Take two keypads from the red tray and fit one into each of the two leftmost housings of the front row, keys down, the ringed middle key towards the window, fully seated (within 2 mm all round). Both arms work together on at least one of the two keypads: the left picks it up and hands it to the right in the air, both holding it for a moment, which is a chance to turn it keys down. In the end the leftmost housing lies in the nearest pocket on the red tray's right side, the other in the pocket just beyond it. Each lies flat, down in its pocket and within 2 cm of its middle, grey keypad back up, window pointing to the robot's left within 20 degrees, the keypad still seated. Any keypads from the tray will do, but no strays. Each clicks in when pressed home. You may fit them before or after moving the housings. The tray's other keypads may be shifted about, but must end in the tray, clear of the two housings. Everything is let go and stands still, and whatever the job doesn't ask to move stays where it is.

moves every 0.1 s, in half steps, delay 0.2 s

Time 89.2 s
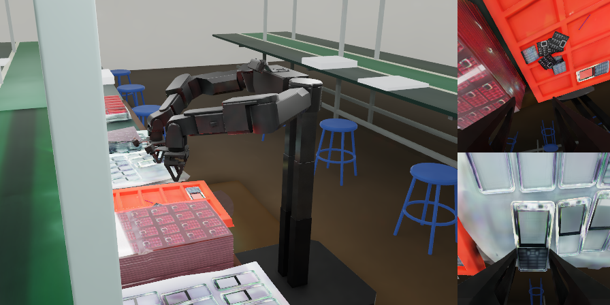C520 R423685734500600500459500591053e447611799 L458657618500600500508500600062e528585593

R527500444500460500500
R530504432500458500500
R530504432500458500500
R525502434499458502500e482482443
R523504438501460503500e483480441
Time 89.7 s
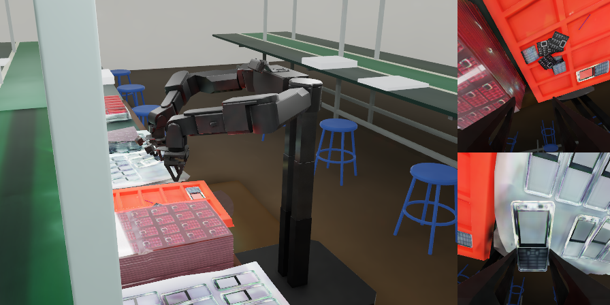C520 R427681724500600499434501575053e445606793 L458657618500600500508500600062e528585593

R523502438502460501500
R522504436500460500500
R518506440501462503500
R516504440501462503500
R519502438499462502500
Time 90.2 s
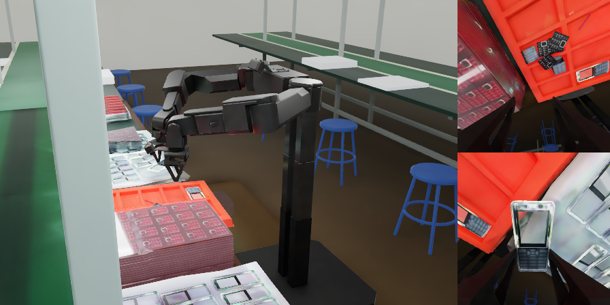C520 R433681709500600498412501547053e442604782 L458657618500600500508500600062e528585593

R517502438499462502500
R518504440501462503500e496484431
R517504438501462503500e497482428
R518502436501462503500
R517504438499464502500
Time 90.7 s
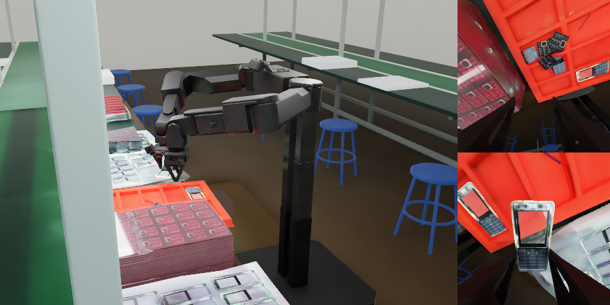C520 R439682696501600498401501514053e441602770 L458657618500600500508500600062e528585593

R516506440501462503500
R516510440501464503500
R513512443498468504500
R510512459499478502500
R504520476501488503500
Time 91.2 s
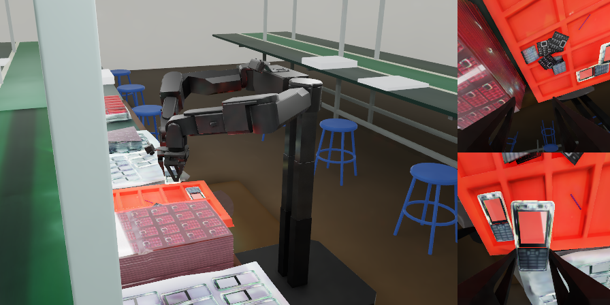C520 R445683682501600497403501477053e441601755 L458657618500600500508500600062e528585593

R502528484501494503500
R508532486503494499500
R513532488503494499500
R513534490503496499500
R516532492502494496500
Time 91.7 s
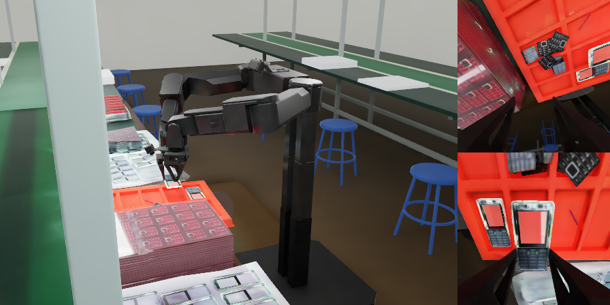C520 R444685678500600497404499471053e442602750 L458657618500600500508500600062e528585593

R515532491501494498500
R513532490
R516528493
R515522495
R513516495
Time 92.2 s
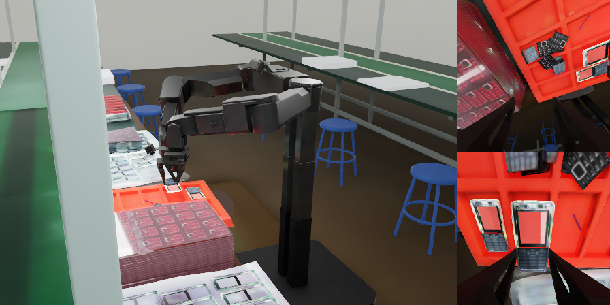C520 R444689677500600497405499469053e442604748 L458657618500600500508500600062e528585593

R513514495
R513514495
R512512496
R505506498
hold
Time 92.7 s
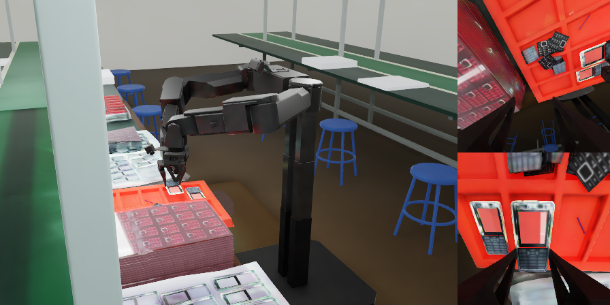C520 R446691677500600497405499468053e443605747 L458657618500600500508500600062e528585593

hold
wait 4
R502514501
R502524501
R503530503
R501518503
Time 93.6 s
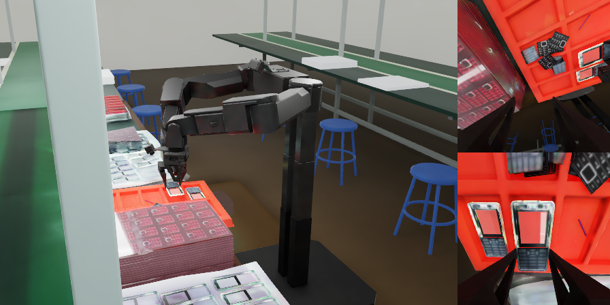C520 R446692676500600497405499468053e443606746 L458657618500600500508500600062e528585593

R499510502
R498510499
R500514500
R502518501
R501516503
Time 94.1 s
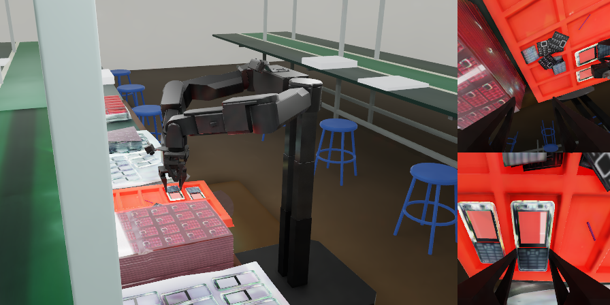C520 R446697676500600497405499468053e443609745 L458657618500600500508500600062e528585593

R499512502
R499506502
hold
hold
hold
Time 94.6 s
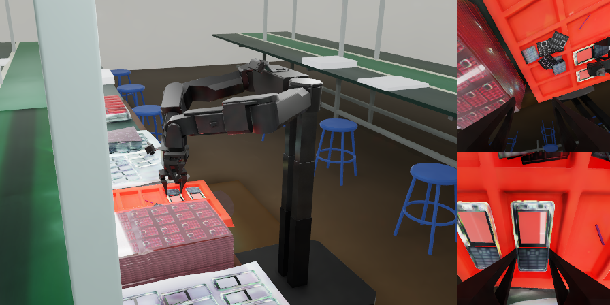C520 R446700677501600497405500468053e444611744 L458657618500600500508500600062e528585593

R502500501500500500514
R500498500500500500507
hold
hold
hold
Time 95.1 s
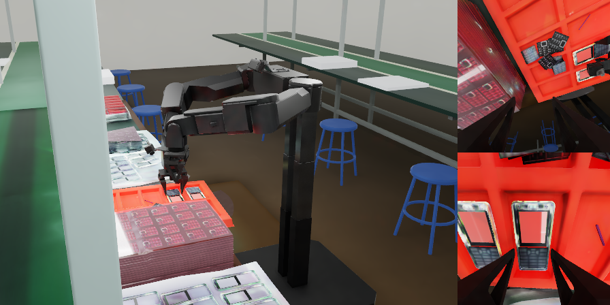C520 R446700677501600497405500468061e444611744 L458657618500600500508500600062e528585593

hold
R500496500
R500492500
R500486500
R498480499
R496472498
R496464498
R496456498
R493452495
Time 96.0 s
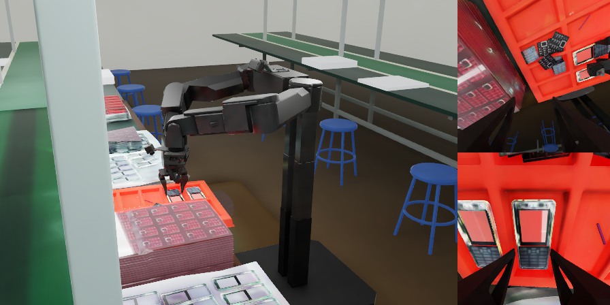C520 R447699677501600499405500468060e444610744 L458657618500600500508500600062e528585593

R491440496
R487430501
R485416500
R485410500
R487436499
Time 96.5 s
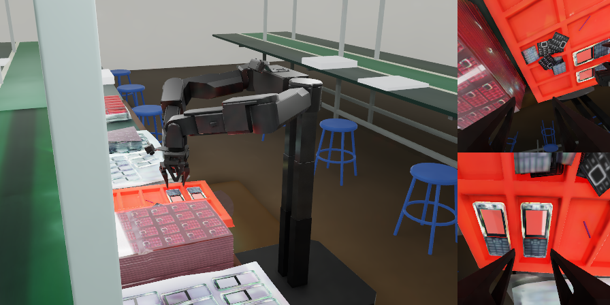C520 R448690676501600499406501467060e443605745 L458657618500600500508500600062e528585593

R487464499
R491486505
R491488505
R491488505
R491488505
